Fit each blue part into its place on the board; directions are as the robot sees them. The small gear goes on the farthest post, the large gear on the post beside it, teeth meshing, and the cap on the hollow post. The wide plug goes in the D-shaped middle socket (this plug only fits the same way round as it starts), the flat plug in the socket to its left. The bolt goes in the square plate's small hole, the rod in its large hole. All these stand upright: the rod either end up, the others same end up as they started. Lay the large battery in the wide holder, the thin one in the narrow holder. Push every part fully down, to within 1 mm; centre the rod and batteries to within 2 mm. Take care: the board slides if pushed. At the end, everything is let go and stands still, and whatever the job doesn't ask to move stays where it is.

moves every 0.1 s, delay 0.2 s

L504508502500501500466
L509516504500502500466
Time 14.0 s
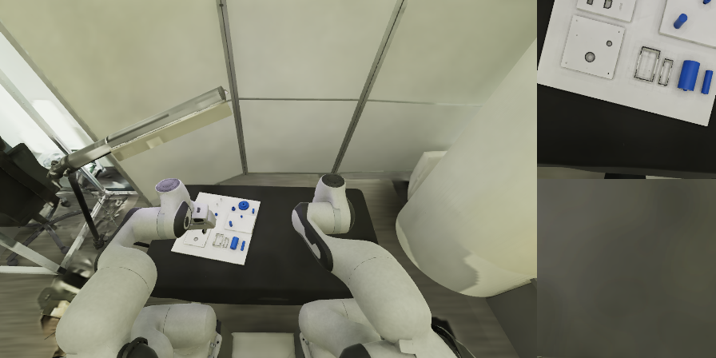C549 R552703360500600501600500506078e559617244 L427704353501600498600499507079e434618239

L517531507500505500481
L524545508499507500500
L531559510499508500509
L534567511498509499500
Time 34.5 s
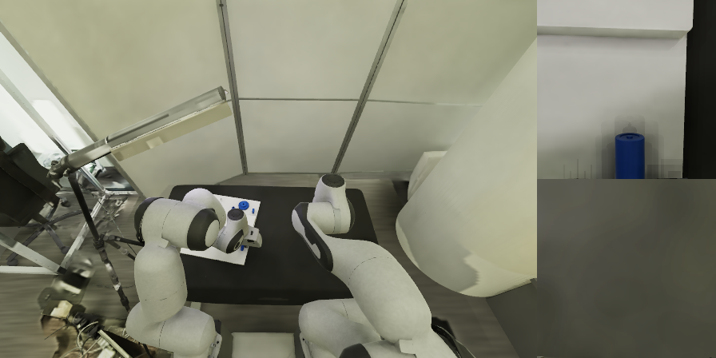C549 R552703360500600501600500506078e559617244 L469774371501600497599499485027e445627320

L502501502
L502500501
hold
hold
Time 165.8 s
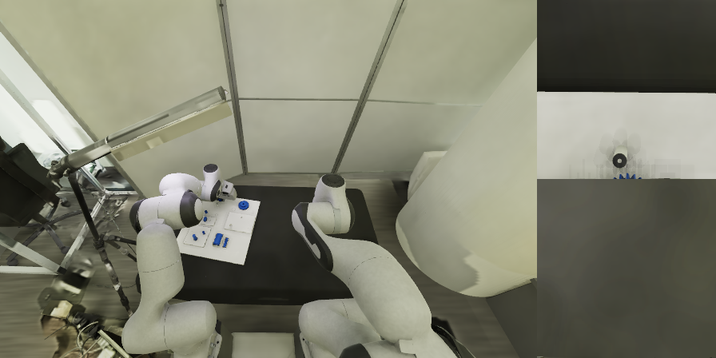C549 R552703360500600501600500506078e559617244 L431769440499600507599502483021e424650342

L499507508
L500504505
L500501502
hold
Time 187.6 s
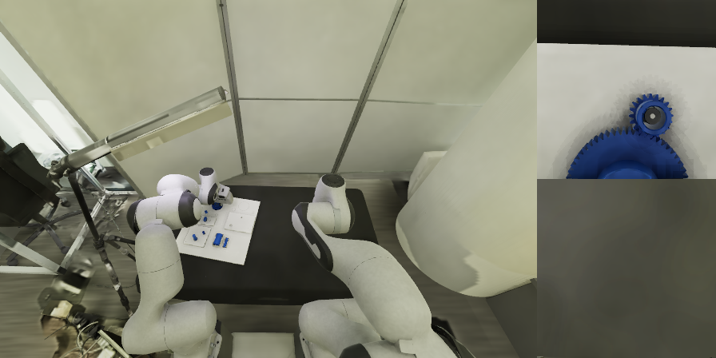C549 R552703360500600501600500506078e559617244 L427772434500600502599501486033e423649341

L500510499497501500490
L500510499
L500510499
L500510499
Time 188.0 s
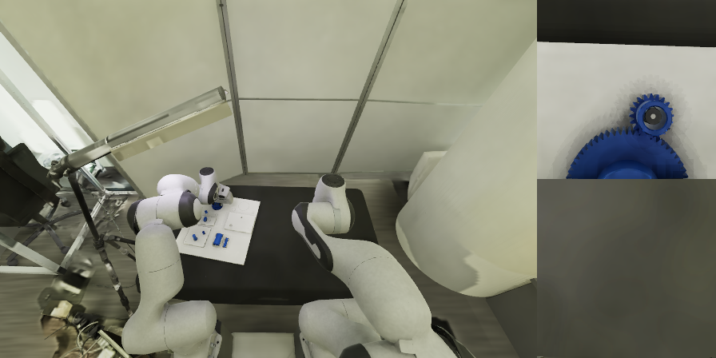C549 R552703360500600501600500506078e559617244 L426772434500600502599500486033e423649341

L500510499
L500511500
L499511500
L499512501
L499512501
L499513502
L499513502
L499513502
L499513502
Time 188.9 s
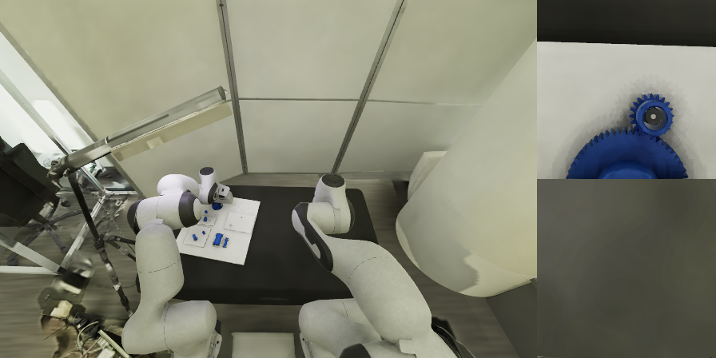C549 R552703360500600501600500506078e559617244 L427772434500600501599500486033e423649341

L499513502
L499513502
L499513502
L499513502
L499513502
L499513502
L499506501
L500500500498500499490
hold
L500499500
L500499500498500500514
L500499500498500500512
L500499500498500500511
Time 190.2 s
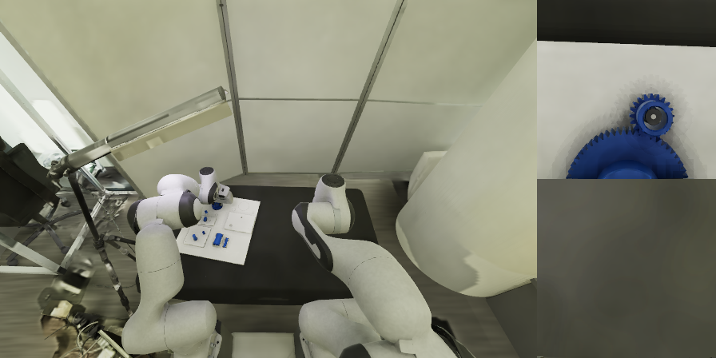C549 R552703360500600501600500506078e559617244 L427772434500600501599500486033e423649341

L500498502
L500498504
L500497504
L500498504
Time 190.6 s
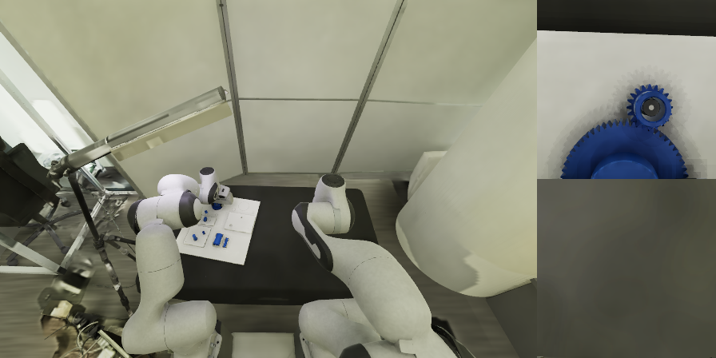C549 R552703360500600501600500506078e559617244 L427773433500600499599500486044e423649341

L500488504
L500479503
L499461499
L499445495500501499500
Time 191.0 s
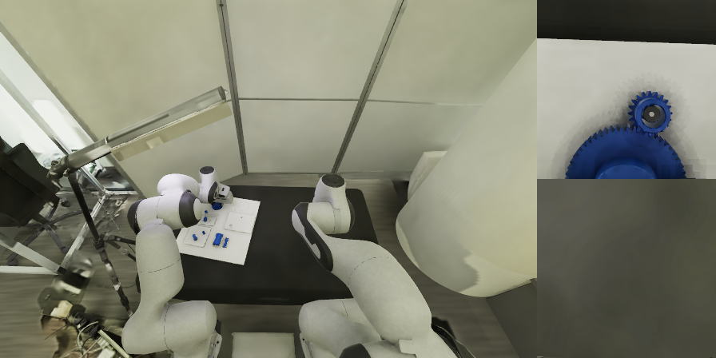C549 R552703360500600501600500506078e559617244 L427771434500600499599500486044e423648340

L498432485
L497424474
L496425460500503500500
L496427449
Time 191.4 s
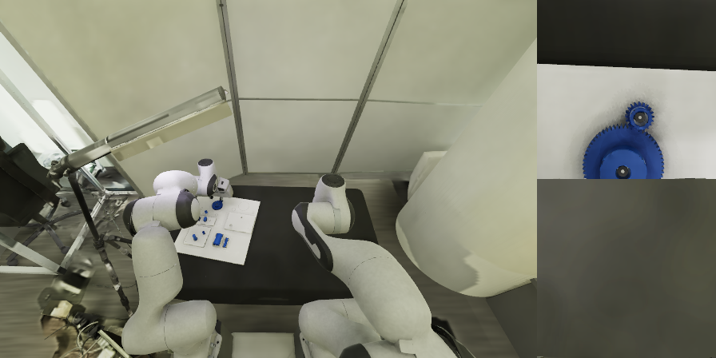C549 R552703360500600501600500506078e559617244 L427755435501600499599499487044e424640334

L496430443
L496432440
L495433439
L495434439
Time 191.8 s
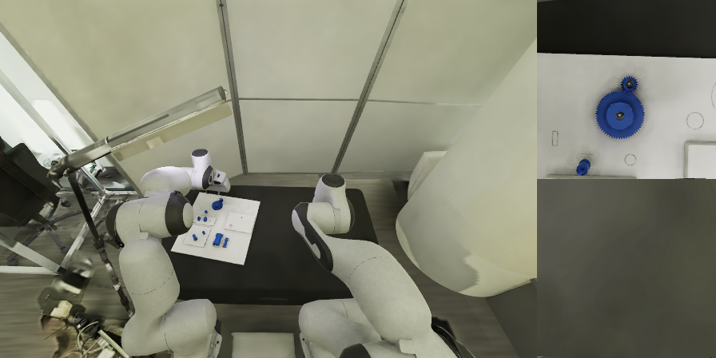C549 R552703360500600501600500506078e559617244 L428734426501600499599499485044e425627320

L495435440501502501500
L494435440501503501500
L494438442501503501500
L494440444
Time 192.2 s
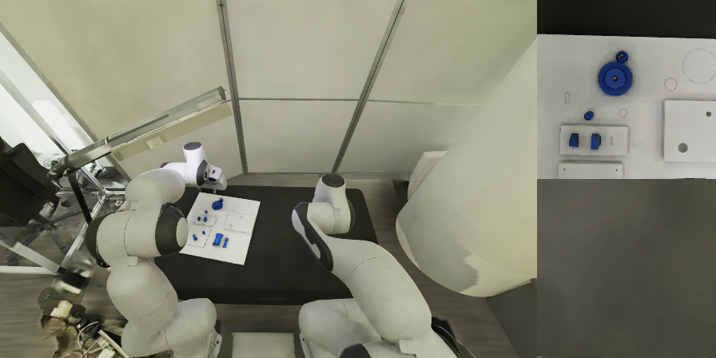C549 R552703360500600501600500506078e559617244 L428714413502600499599498484044e429617303

L494450451
L494459457
L494477468
L493492478
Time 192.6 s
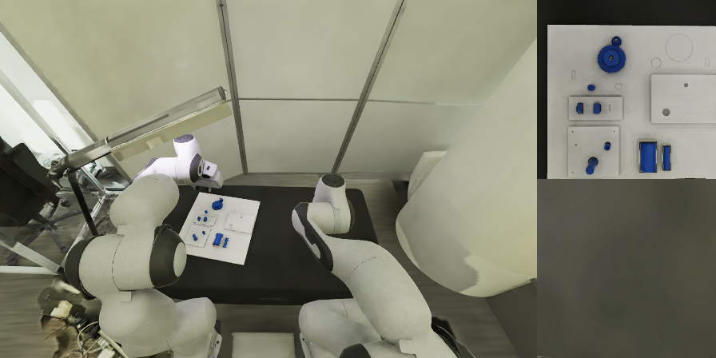C549 R552703360500600501600500506078e559617244 L428696401501600499598499482044e434612287

L493502486
L493507490
L493507492
L493505493
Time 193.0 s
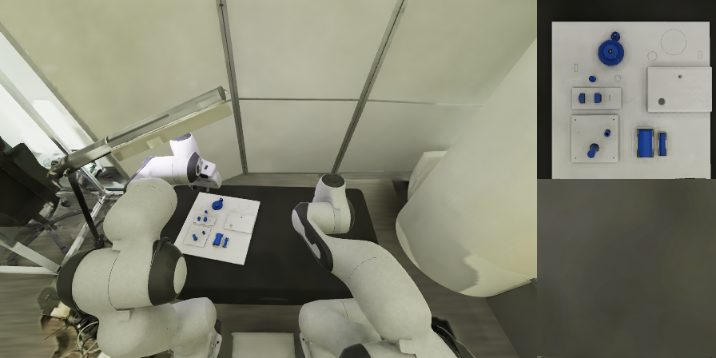C549 R552703360500600501600500506078e559617244 L429692398501600499598499482044e435611281

L494504494
L496501496
L498499498
hold
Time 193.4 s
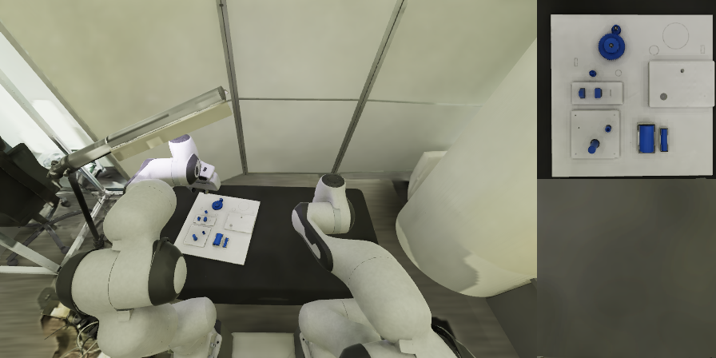C549 R552703360500600501600500506078e559617244 L427694396501600498598499482044e435611281

hold
hold
hold
L500501501
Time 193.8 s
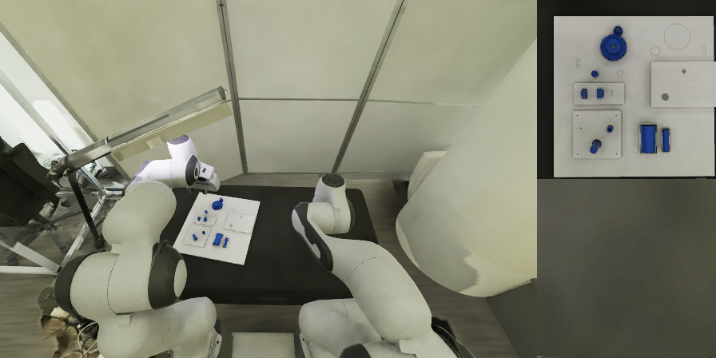C549 R552703360500600501600500506078e559617244 L427693395500600500598500482044e436611279

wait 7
L501501502
L501501502
L501501502
hold
hold
hold
hold
hold
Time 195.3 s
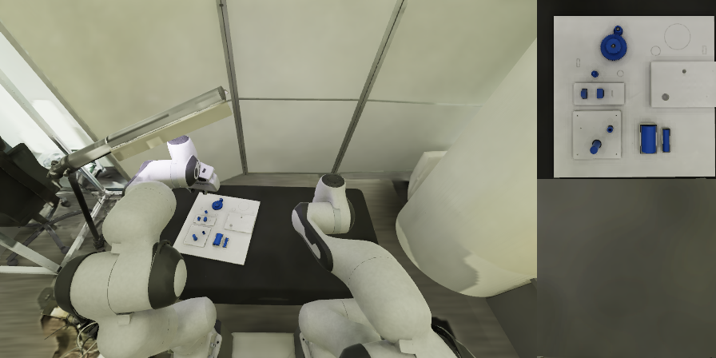C549 R552703360500600501600500506078e559617244 L427694395500600500598499482044e436611279

hold
hold
hold
hold
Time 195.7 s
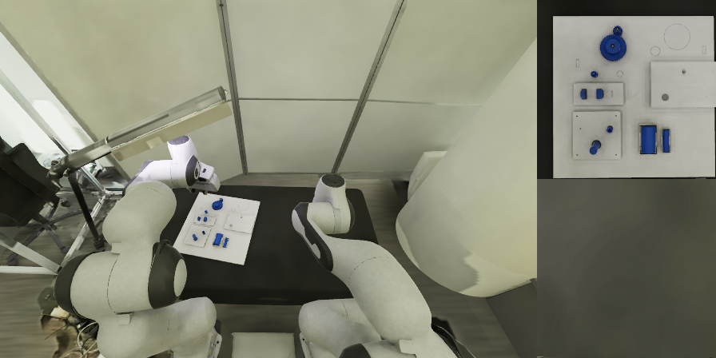C549 R552703360500600501600500506078e559617244 L427694396500600500598499482044e436611280

hold
hold
hold
hold
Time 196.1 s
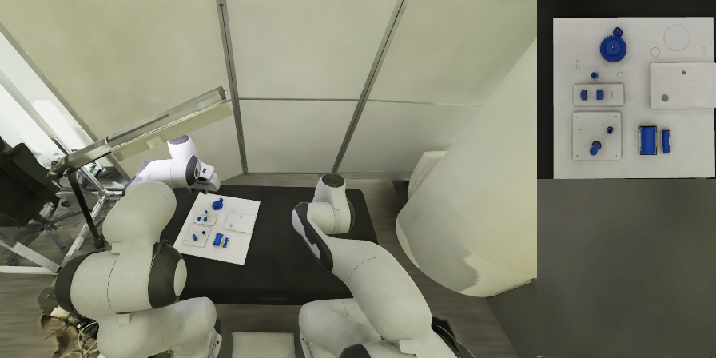C549 R552703360500600501600500506078e559617244 L427694396501600500598499482044e436611280

hold
hold
hold
hold
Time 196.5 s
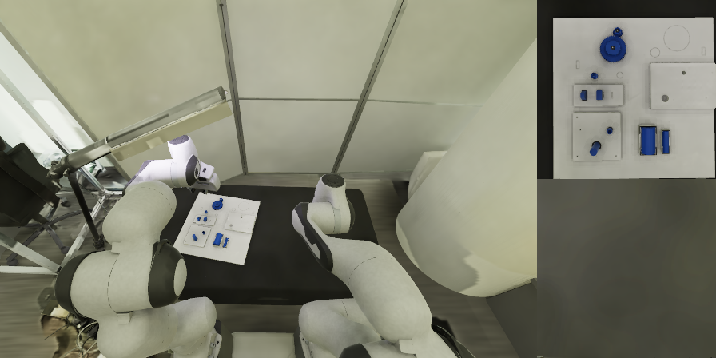C549 R552703360500600501600500506078e559617244 L427694396501600500598499482044e436611280

done
